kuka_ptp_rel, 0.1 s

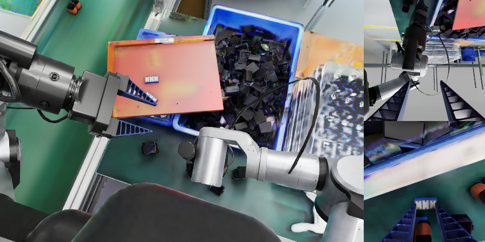R joints -75 -35 85 -110 -58 79 24, 289 -52 24, 18 -5 -98, -29 -96 0, 38. L joints -26 49 22 -132 110 92 -69, 282 103 365, 14 -81 -57, 99 17 0, 57. Camera 143 -10 835, 30 10 -95, 30 -95 0

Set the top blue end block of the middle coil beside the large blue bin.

R: PTP_REL {A1 0.03, A2 -0.01, A3 0.09, A4 -0.03, A5 0.03, A6 -0.06, A7 -0.18}
R: GRIP(55.9)
L: GRIP(57.2)
